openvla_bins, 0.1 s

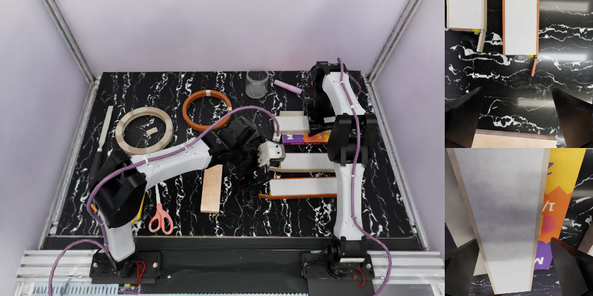R 317 -85 1111, 19 53 82, 1 84 -54, 86. L 105 79 929, 70 35 62, 5 85 -53, 86. Camera 949, -2 -52 -85

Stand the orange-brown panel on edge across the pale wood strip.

128 124 122 130 128 128 255 128 128 128 128 128 128 255
